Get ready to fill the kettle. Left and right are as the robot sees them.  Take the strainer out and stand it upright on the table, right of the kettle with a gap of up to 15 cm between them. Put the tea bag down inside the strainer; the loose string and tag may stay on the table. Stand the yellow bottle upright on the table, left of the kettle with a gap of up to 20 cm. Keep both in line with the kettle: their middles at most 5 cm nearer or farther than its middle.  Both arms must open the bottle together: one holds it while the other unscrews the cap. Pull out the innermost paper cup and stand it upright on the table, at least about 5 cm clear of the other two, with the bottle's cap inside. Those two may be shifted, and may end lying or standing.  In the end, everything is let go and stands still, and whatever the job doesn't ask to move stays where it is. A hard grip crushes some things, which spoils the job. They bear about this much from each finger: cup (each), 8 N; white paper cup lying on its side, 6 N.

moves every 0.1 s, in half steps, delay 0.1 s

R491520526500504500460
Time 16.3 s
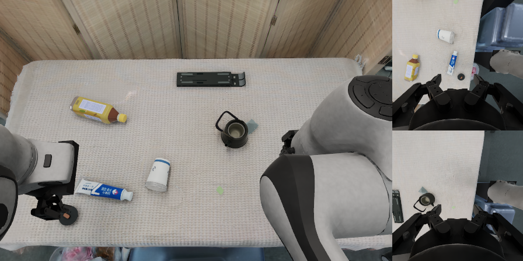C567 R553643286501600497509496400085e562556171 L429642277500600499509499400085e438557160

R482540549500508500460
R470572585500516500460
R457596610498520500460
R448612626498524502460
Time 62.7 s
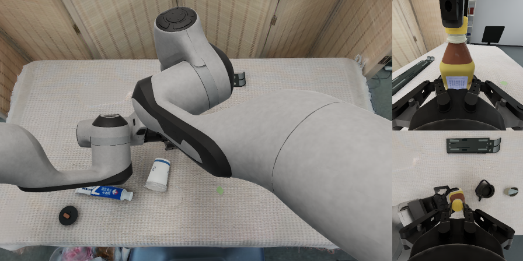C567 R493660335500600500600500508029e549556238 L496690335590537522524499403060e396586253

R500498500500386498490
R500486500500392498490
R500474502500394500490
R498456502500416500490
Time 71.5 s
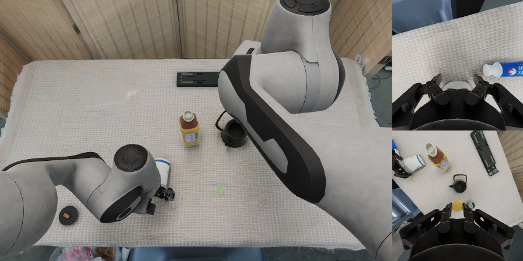C567 R540649330500600500553500585029e554549217 L465711283498600490402500522085e426557232

L505504518
L505502516
L503502516
L503502514
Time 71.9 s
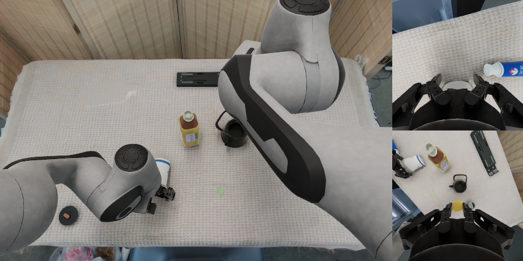C567 R540649330500600500553500585029e554549217 L465711283498600491402500521085e426558233

L504502510
L502502504
hold
hold
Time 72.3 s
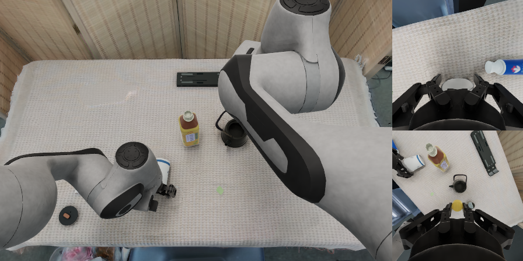C567 R540649330500600500553500585029e554549217 L466712285499600491402501519085e425559234

L496500498
L494498498
L494498498
L494498498
L494498498
L496498500
L496498500
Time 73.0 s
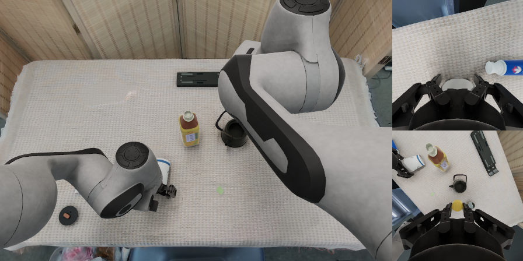C567 R540649330500600500553500585029e554549217 L466712285499600491402501519085e424559234

L496498500
L496498500500500502480
L498498500500500500480
L498498502500502500484
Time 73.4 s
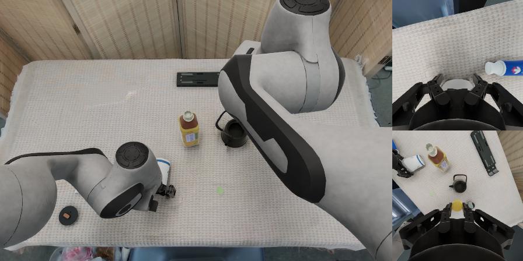C567 R540649330500600500553500585029e554549217 L465712285499600491402501519077e424559234

L500498502500502500493
hold
hold
hold
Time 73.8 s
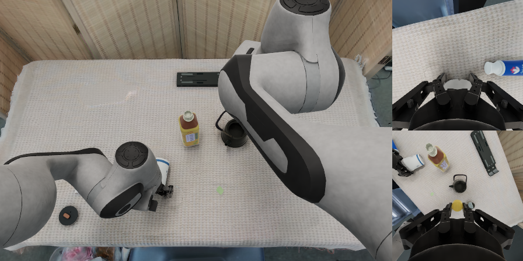C567 R540649330500600500553500585029e554549217 L465712285498600491402500519065e424559234

hold
hold
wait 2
L498498494
L497496486
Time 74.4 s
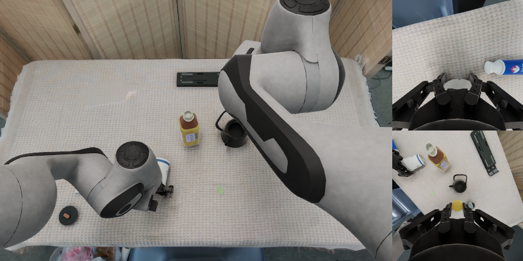C567 R540649330500600500553500585029e554549217 L465712285498600491402500520065e425559234

L494492466
L489488447498498502500
L484482427494498502500
L478476419494498504500
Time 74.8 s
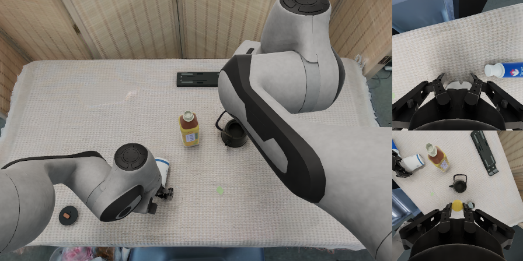C567 R540649330500600500553500585029e554549217 L466710281499599489402502520065e426557231

L470466408486498507500
L459458400477500513500
L455458404473502517500e712484334
L456454408473504517500e690496341
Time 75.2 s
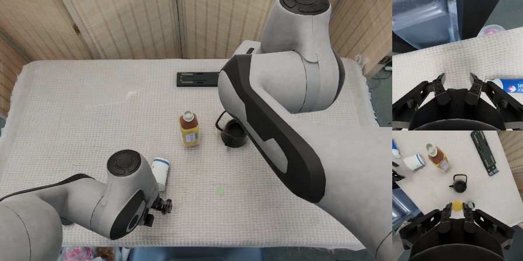C567 R540649330500600500553500585029e554549217 L465706270502598479402505518065e436552219

L465456432483504515500e645506365
L474462459493504514500
L481476483500502510500
L486488493
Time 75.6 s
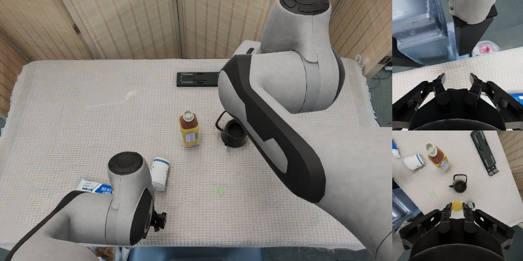C567 R540649330500600500553500585029e554549217 L461701259494594467402501520065e456552203

L492496498
hold
hold
hold
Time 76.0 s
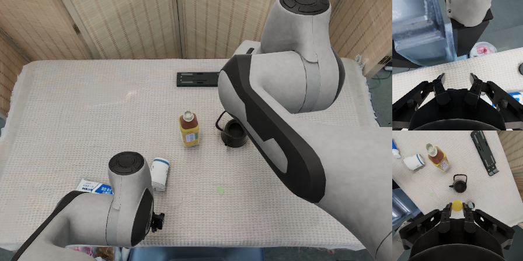C567 R540649330500600500553500585029e554549217 L460700258492594467402499520065e458552200

L502500496
hold
hold
hold
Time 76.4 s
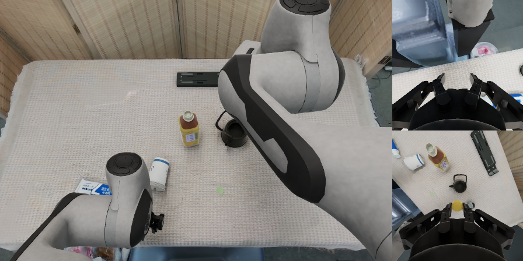C567 R540649330500600500553500585029e554549217 L460700258494594467402500519065e458552199

hold
hold
hold
hold
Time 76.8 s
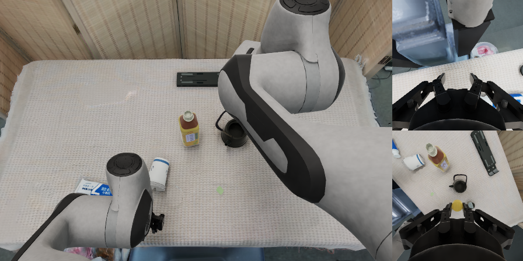C567 R540649330500600500553500585029e554549217 L460699258494594467402500519065e458552199

hold
hold
L505490528508500498520
L509480555514502497520
L516464591522502495516
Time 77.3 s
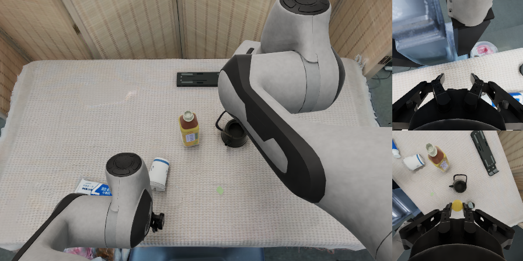C567 R540649330500600500553500585029e554549217 L460699259494595469402500519073e458552199

L522450617528502493508
L527442634532502492500
L529440638534502492500e479494513
L526446623530500491500e475494521
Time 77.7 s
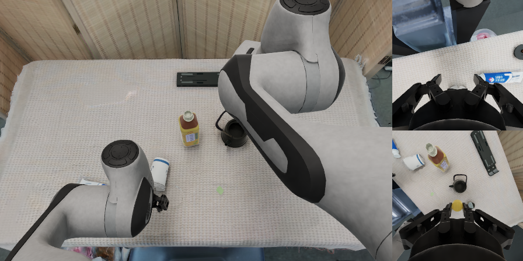C567 R540649330500600500553500585029e554549217 L462693275496599484402499521085e459552197

L523454607524500493500
L518468579516500495500
L515480559510500494500
L510490537504500496500
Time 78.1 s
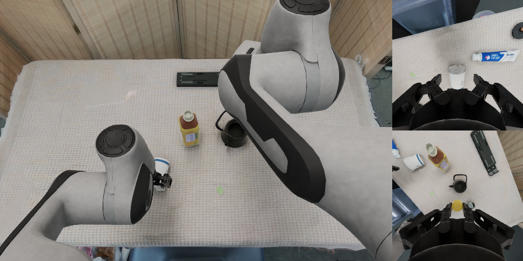C567 R540649330500600500553500585029e554549217 L465685291499600500402499521085e458552198

L505498524
L503502516
L501502512
L501502512
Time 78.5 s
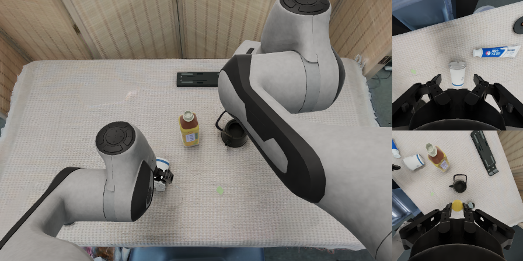C567 R540649330500600500553500585029e554549217 L466685293499600501402499522085e457552199

L501502512
L502502510
L504502508
L504502502
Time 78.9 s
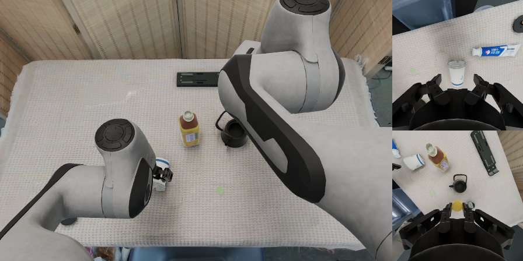C567 R540649330500600500553500585029e554549217 L466685294500600500402500522085e456551200

hold
hold
hold
hold
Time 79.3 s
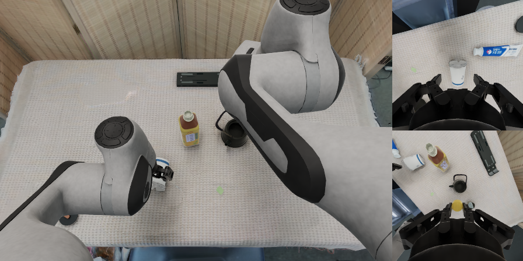C567 R540649330500600500553500585029e554549217 L466685294501600499402501521085e454551202

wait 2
L496498500
L496498500
L493524484496500504500
L489552469488500505500
L490564461484500503500
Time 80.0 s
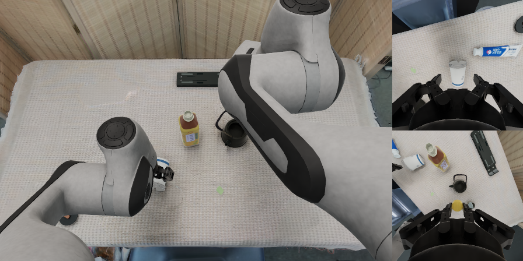C567 R540649330500600500553500585029e554549217 L466686293499600499402499521085e454551203

L498578464486500497500
L505584472488500493500
L513566481492498490500
L523566483493496484500e350520609
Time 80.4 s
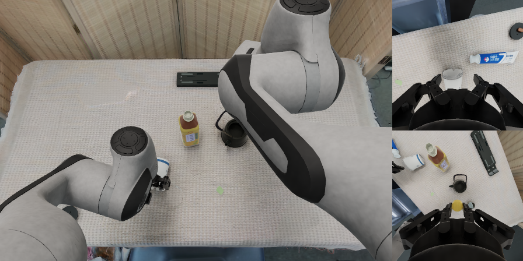C567 R540649330500600500553500585029e554549217 L461696289490599494403492523085e444551213

L525564485493496482500
L521564483493496484500
L521550483493498488500
L519544485494498490500
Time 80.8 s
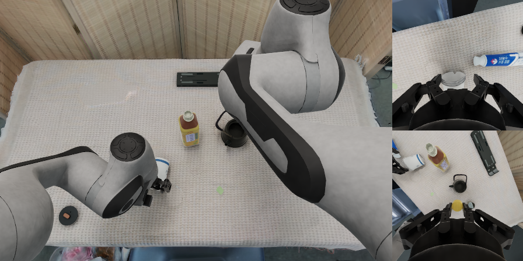C567 R540649330500600500553500585029e554549217 L462703288496600493402497522085e430554224

L515536489496498494500
L510532492
L508530494
L508530494
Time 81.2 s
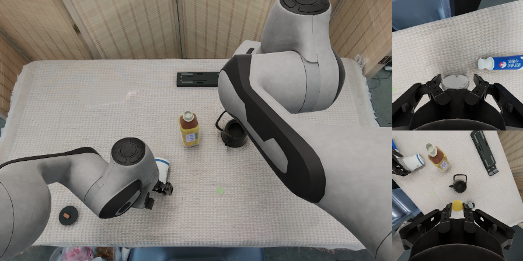C567 R540649330500600500553500585029e554549217 L463707286497600492402498522085e426556229

L506530496
L506530496
L506526496
L506520496
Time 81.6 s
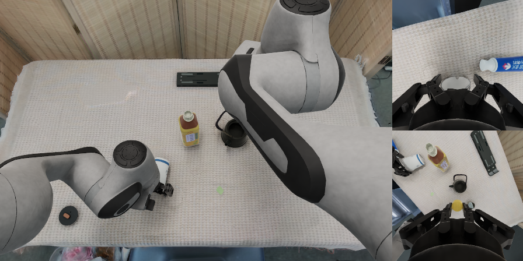C567 R540649330500600500553500585029e554549217 L463709286497600492402499522085e425557231

L506516498
L506512498
L504512500
L504510498
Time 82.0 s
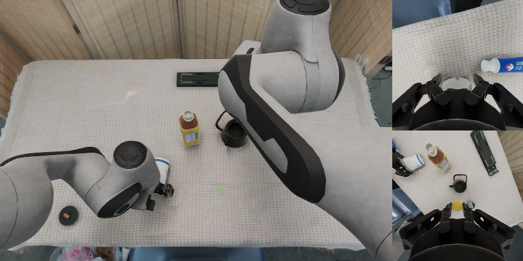C567 R540649330500600500553500585029e554549217 L464711286497600492402499521085e424558233

L504510498
L504508498
L502504500
hold
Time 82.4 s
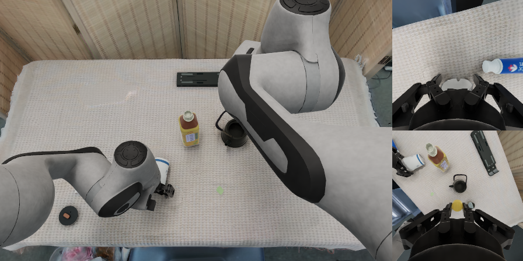C567 R540649330500600500553500585029e554549217 L464712286498600491402500521085e424559234

hold
hold
hold
hold
L498498500500502500480
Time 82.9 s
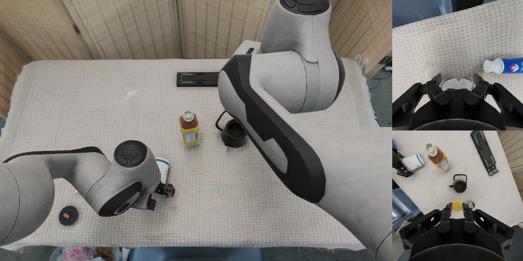C567 R540649330500600500553500585029e554549217 L464712286499600491402501521085e423559235

L498498500500502500480
L498498500500502500484
L498498500500502500493
hold
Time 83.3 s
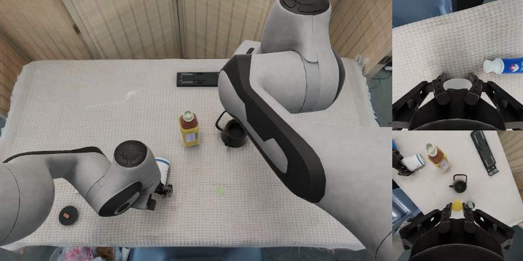C567 R540649330500600500553500585029e554549217 L464712286499600491402501521065e423559235

hold
hold
hold
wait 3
L496498492
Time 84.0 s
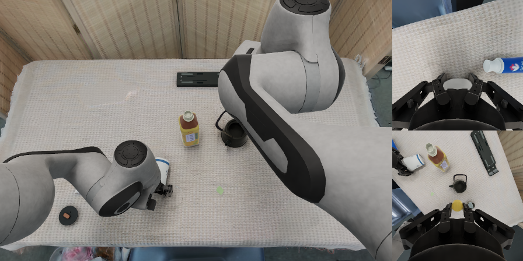C567 R540649330500600500553500585029e554549217 L465712286499600491402501522065e423559235

L495496486
L490492465498498502500
L487486447
L481480429494498504500
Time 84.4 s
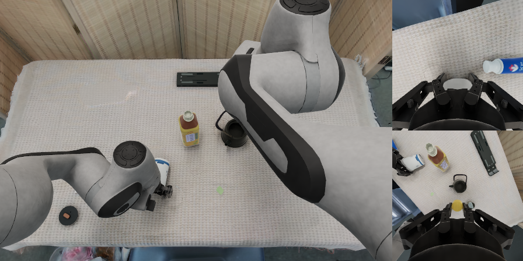C567 R540649330500600500553500585029e554549217 L465711284499599490402502522065e424558232

L476476419492498506500
L469466406484500509500
L461458398475500513500
L455458400471502517500e720478337
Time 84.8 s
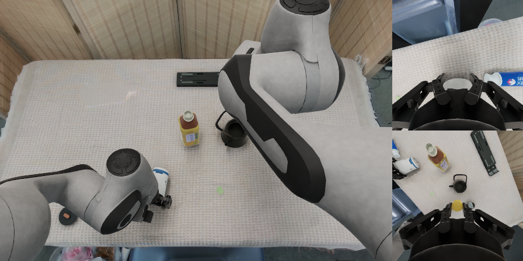C567 R540649330500600500553500585029e554549217 L465707275502599484402505521065e430554223

L455456402469502519500e704492344
L464456422477504517500e665502362
L476458451489506515500
L485470479498504510500
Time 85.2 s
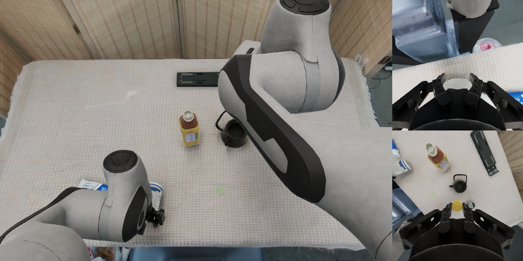C567 R540649330500600500553500585029e554549217 L460703261496595468402503520065e450551209

L493482488
L498492492
L502496492
L506498490
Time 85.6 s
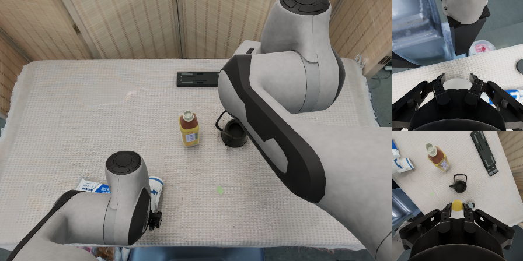C567 R540649330500600500553500585029e554549217 L458700260491595469403499522065e458552201

L506498490
L506498492
L504498494
L502498498
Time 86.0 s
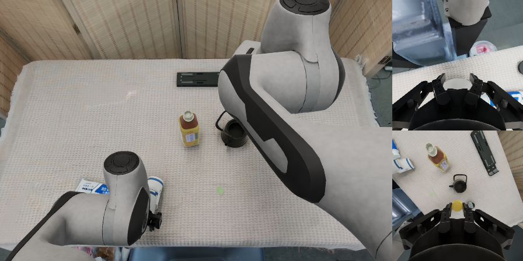C567 R540649330500600500553500585029e554549217 L458700259493594468402500521065e458552201

hold
hold
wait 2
L502494502494498498500
L502486504486496495500
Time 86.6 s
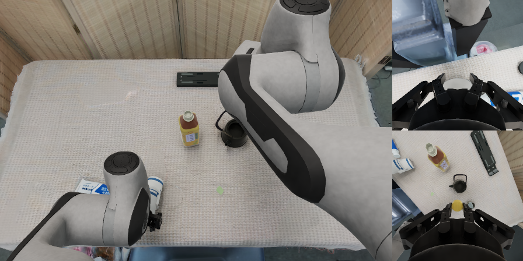C567 R540649330500600500553500585029e554549217 L458700259493594467402500521065e457552201

L507474512475492487500
L509464524467488480500
L512462533461484474500
L516462537458480468500
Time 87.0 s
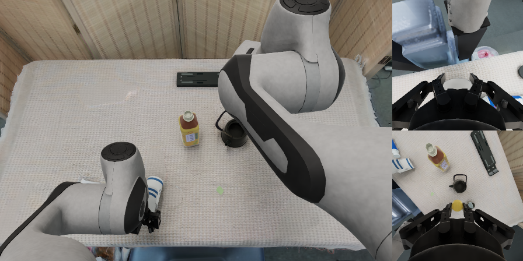C567 R540649330500600500553500585029e554549217 L458696258497590457402505518065e454552204

L522464539458474466500
L528468539458470466500
L530470542458468466500
L530472542458468468500
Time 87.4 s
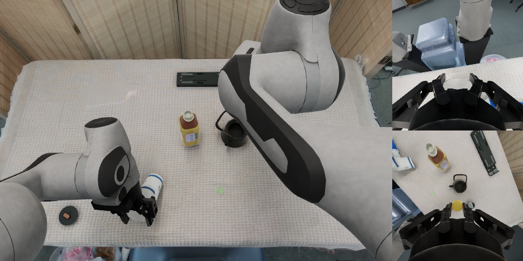C567 R540649330500600500553500585029e554549217 L459690261514579441403522507065e435552218

L526472545457468472500e343566598
L522474547459466474500e361572589
L520476549459466478500
L520478549459466478500
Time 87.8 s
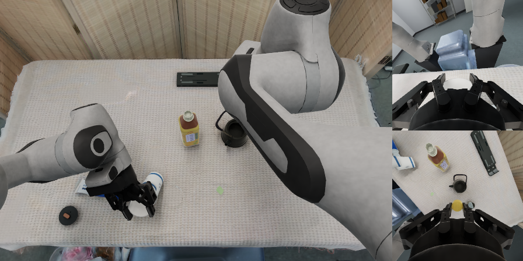C567 R540649330500600500553500585029e554549217 L462685265534563430407536487065e417558229

L524478549459464480500
L524480551461462480500
L521482553461460482500
L517482555461460482500
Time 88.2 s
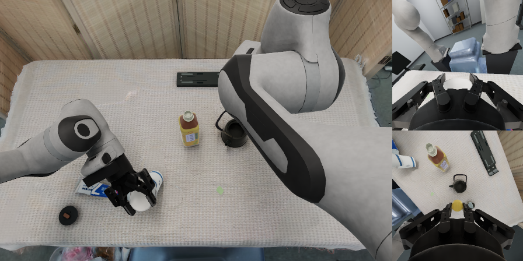C567 R540649330500600500553500585029e554549217 L464681270552546428416541465065e405566236

L515484555461460484500
L513484555461460484500
L511486557461458486500
L507488556461458486500
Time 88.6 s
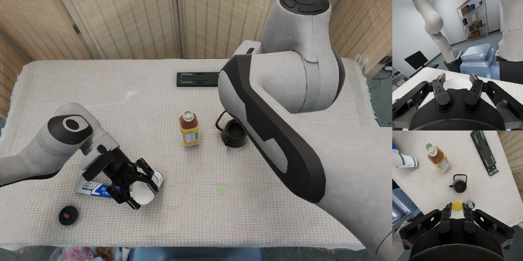C567 R540649330500600500553500585029e554549217 L467679276569529433428540444065e398572240

L505488556461456488500
L503490556461456488500
L501490556462456490500
L501494556462456492500e458532496
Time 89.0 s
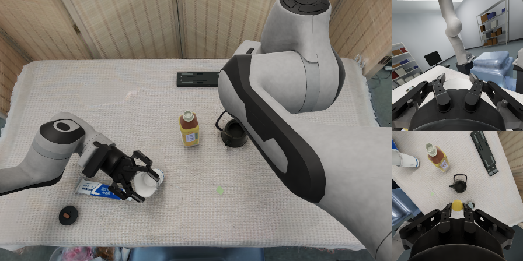C567 R540649330500600500553500585029e554549217 L469676283584512448447533422065e392578242

L501498556464454494500
L503504554464454496500
L504508550464454500500
L502510544466456500500
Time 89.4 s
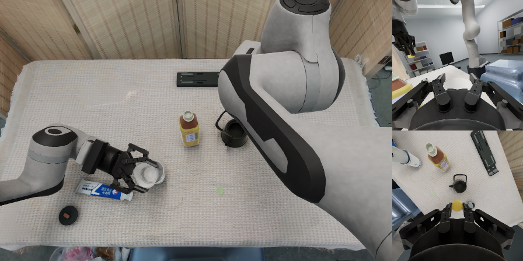C567 R540649330500600500553500585029e554549217 L470675290593503464464523410065e389579241

L500510532472466501500
L499510526476472503500
L497510524478474503500
L497510524478476505500
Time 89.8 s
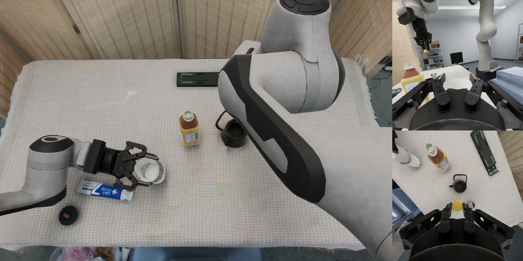C567 R540649330500600500553500585029e554549217 L471675295598499480480513403065e388579239

L497508522480476505500
L497506520480476505500
L497506520480478505500
L495504512484484505500
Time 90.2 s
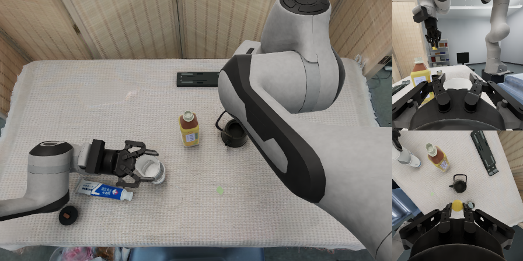C567 R540649330500600500553500585029e554549217 L471676299600498491492507401065e387579239

L496502506488490505500
L496500504490494506500
L496500502490496506500
L496500502492496504500
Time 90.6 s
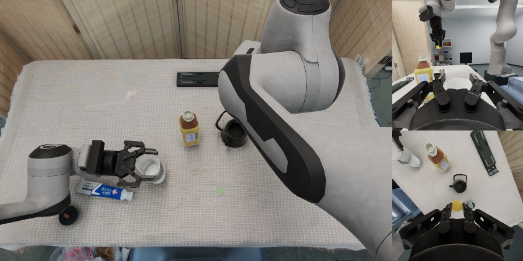C567 R540649330500600500553500585029e554549217 L471676300600498496496503400065e387578238

L496502502492496504500
L496500502494498502500
hold
hold
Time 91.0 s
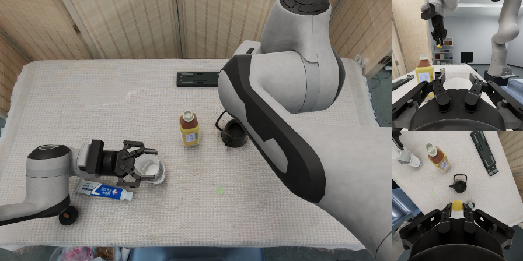C567 R540649330500600500553500585029e554549217 L471676300600500498498500400065e387578237

hold
hold
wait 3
L502474498
L504446498
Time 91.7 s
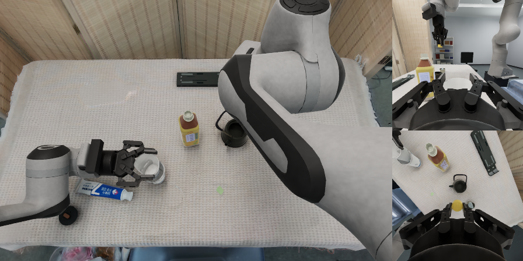C567 R540649330500600500553500585029e554549217 L471676301600500498498500400065e387577235

L506420496
L504402494
L476410501500496502500
L448426505500494504500
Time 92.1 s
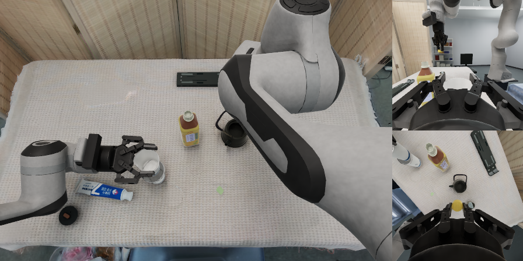C567 R540649330500600500553500585029e554549217 L472667301600499497497500400065e389573232

L450452506498494502500
L435472511498492500500
L427486516498494498500
L415494522500494496500
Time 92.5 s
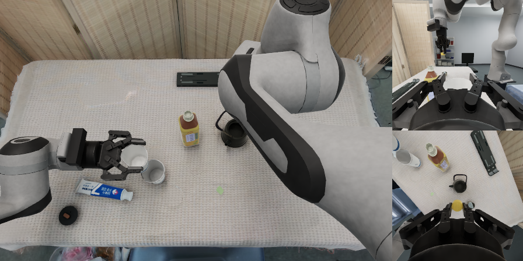C567 R540649330500600500553500585029e554549217 L463661303600502500500500400065e393567227

L429496519
L425498520500498494500
L423502522500498494500e470528509
L413504526500498492500e461534512
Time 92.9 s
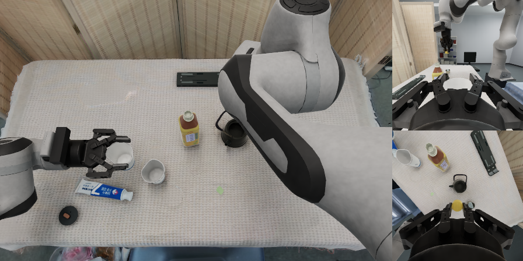C567 R540649330500600500553500585029e554549217 L453662305600503503503500400065e391568226

L431502523500498492500
L435520523500500492500
L441538521500500492500
L441550521502502492500
